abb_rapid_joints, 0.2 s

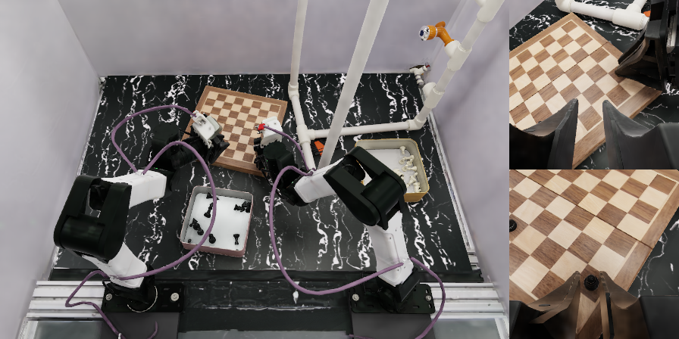R joints 44 120 56 46 23 8, 422 12 58, 90 33 -29, 34 -94 1, 19. L joints -14 91 38 38 35 19, 389 117 141, 63 -75 -20, -78 -60 -17, 24. Camera -188 22 969, 51 1 -86, 1 -100 -1
T_ROB_R: MoveAbsJ [44.3,119.8,55.7,45.5,22.7,7.6], vmax, fine, tool0;
T_ROB_R: g_MoveTo 18.6;
T_ROB_L: MoveAbsJ [-13.7,91.3,38.2,38.0,35.2,19.2], vmax, fine, tool0;
T_ROB_L: g_MoveTo 23.5;

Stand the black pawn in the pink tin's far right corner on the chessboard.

T_ROB_R: MoveAbsJ [43.9,114.9,57.0,39.8,21.8,7.6], vmax, fine, tool0;
T_ROB_L: MoveAbsJ [-15.9,83.6,38.5,14.3,40.2,34.2], vmax, fine, tool0;
T_ROB_L: g_MoveTo 23.9;
